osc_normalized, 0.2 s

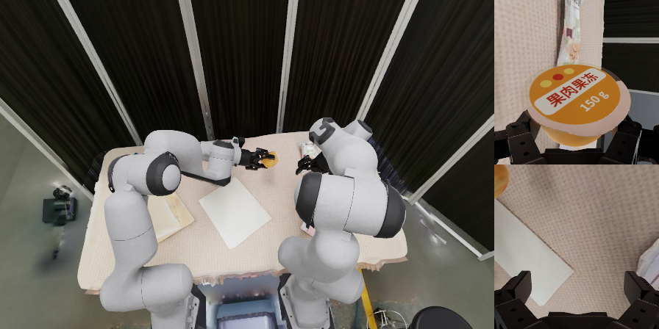R 397 -322 186, -4 49 -87, -37 -82 -45, 85. L 532 -184 133, 1 -91 -42, 2 -42 91, 62. Camera -193 -41 1203, 56 -3 -83, -10 -99 -3

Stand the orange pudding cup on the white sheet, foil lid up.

[-0.155, -0.068, -0.046, -0.105, 0.067, -0.072, -1.00, -0.003, 0.000, -0.002, 0.005, -0.345, -0.149, 0.49]
